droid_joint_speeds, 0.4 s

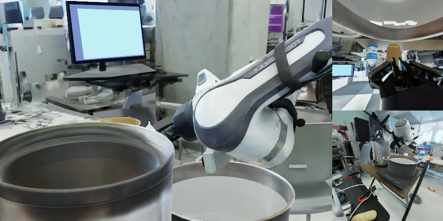R joints -37 51 37 -98 3 196 -37, 845 -93 223, 83 11 -55, -13 99 0, 16. Camera 298 485 513, 63 -74 -26, -76 -65 0

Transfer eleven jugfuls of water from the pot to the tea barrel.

[0.00, 0.05, 0.00, 0.01, -0.02, 0.02, -0.01, 1.00]
